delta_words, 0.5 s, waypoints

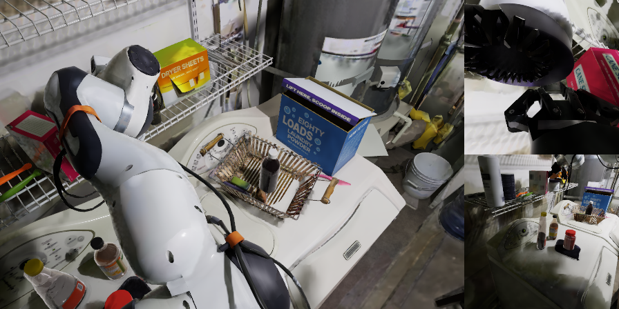R -398 535 592, -68 69 26, -36 0 -93, 42. Camera 908, 0 75 66, 100 0 0

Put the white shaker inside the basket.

R right 1 up 1 away 2 cw 1 close 40
